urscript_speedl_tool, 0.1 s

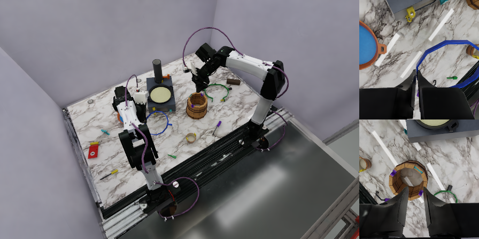R 95 752 683, -57 82 -5, -7 1 100, 32. L -183 821 515, 33 84 43, 94 -23 -27, 3. Camera 940, 0 85 53, 100 0 0

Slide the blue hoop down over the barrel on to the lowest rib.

speedl(in_tool([0.056, -0.125, -0.034, -0.30, -0.19, -0.14]), a=5) # right
rq_move(157) # right
speedl(in_tool([0.099, 0.101, 0.028, -0.23, 0.11, 0.08]), a=5) # left
rq_move(255) # left
